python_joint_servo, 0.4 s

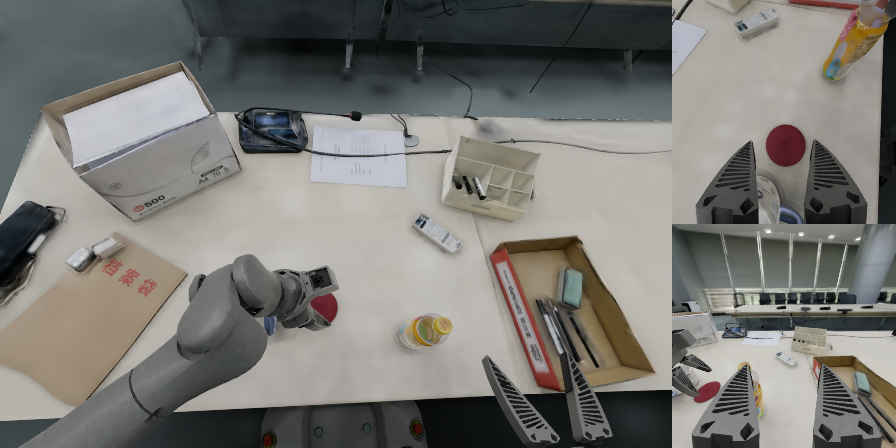R joints -127 3 8 -163 6 -17 5, 341 -263 260, 93 -1 -36, -2 -100 -1, 119. L joints 8 40 58 -107 -1 67 -58, 488 65 61, 10 -32 -94, -96 -27 -1, 103. Camera 365 63 760, 42 -7 -91, -6 -100 5
right.servo_j([-2.217, 0.058, 0.134, -2.849, 0.100, -0.305, 0.085])
right.gripper.move(0.119)
left.servo_j([0.148, 0.703, 1.011, -1.869, -0.016, 1.167, -1.019])
left.gripper.move(0.103)

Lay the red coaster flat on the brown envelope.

left.servo_j([0.137, 0.681, 1.040, -1.828, -0.012, 1.156, -1.016])
